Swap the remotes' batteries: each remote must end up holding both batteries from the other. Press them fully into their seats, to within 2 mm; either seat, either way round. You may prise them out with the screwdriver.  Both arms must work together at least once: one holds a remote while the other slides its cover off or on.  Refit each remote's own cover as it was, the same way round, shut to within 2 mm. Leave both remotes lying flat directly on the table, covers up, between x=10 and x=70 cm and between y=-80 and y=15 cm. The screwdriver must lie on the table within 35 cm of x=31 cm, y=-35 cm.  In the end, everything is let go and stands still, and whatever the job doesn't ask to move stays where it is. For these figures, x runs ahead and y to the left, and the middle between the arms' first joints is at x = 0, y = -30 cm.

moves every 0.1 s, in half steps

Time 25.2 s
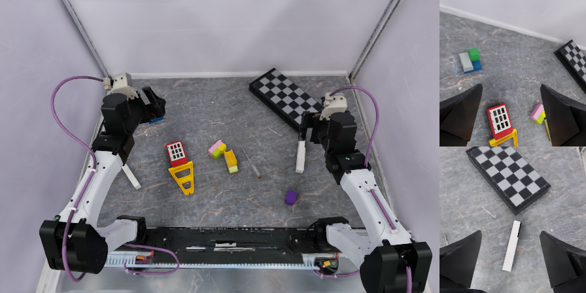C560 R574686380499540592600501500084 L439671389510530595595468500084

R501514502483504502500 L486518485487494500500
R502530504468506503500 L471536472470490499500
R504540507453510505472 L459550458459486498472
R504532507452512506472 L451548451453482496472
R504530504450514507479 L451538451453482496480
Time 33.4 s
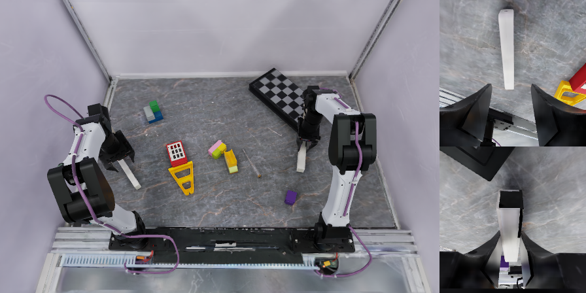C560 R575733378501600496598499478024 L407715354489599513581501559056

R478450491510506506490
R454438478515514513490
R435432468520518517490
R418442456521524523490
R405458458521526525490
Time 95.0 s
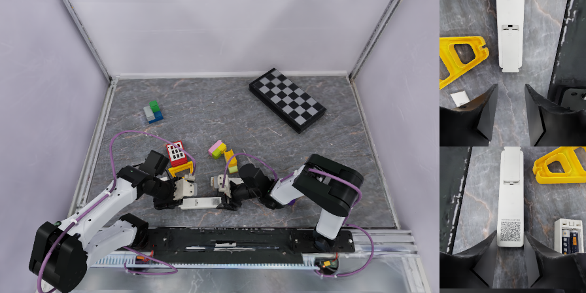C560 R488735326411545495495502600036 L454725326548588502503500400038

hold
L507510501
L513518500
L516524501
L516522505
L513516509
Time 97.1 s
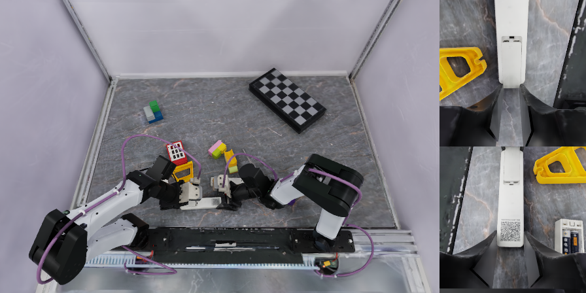C560 R488735326411545494495502600036 L457732326548588503504501400023

L499500498497502499491
L499500498497502499491
L499500498499502498491
hold
hold
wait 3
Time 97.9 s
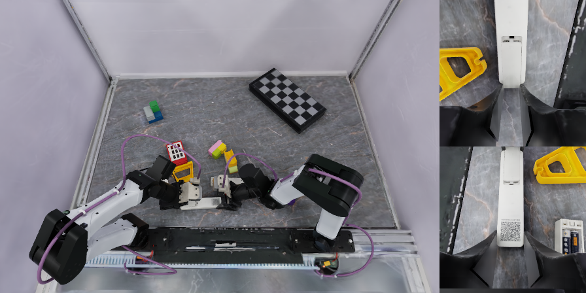C560 R488735326411545494495502600036 L457732326548587503503501400023

L501500497
L501500497
L501500497
L501500497
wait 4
L494498496
L485498496
L479498497
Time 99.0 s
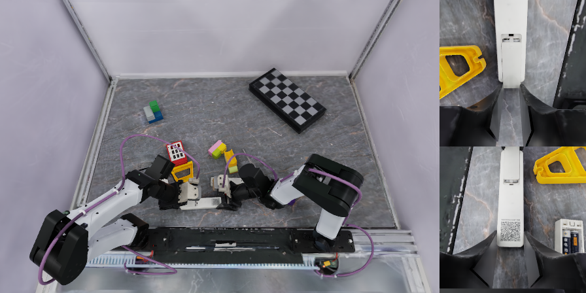C560 R488735326411545494495502600036 L456732326549587502503500400023

L474498497
L483498497
L490498498
L499476498
L504456500
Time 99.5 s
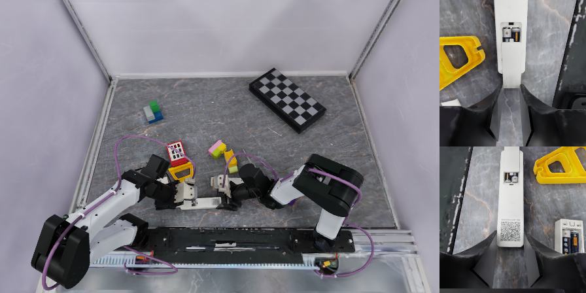C560 R488735326411545494495502600036 L453732326549587502504500400023

L504456500
L505462506
L506474508
L506482508
L479476515
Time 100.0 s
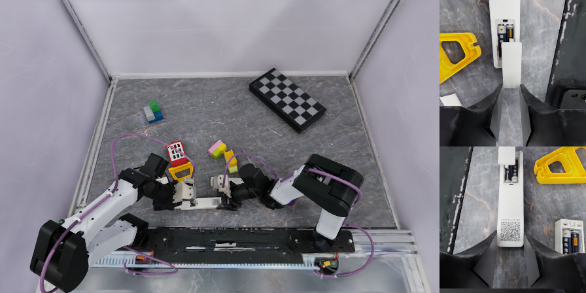C560 R488735326411545494494502600036 L452729324548588499503497400023

L451472522506500499490
L425470524506500499490
R498500501500500500519 L411480520506504499490
R498500501500500500519 L413490510504514500490
R498500501500500500516 L423498503502518499490
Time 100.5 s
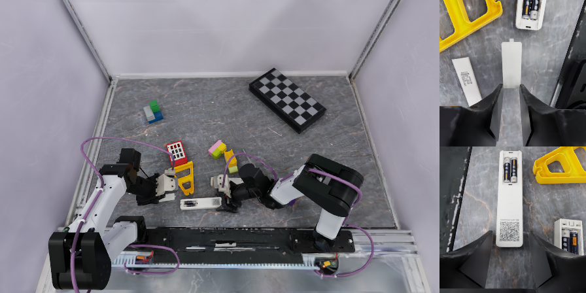C560 R488735326411545495495502600052 L439725329548587507513501401023

L443516502502522499490
L459528503504520500490
R513476500 L478542504506518499490
R525452501 L488552504507514501490
R528424502 L495546498504510500490
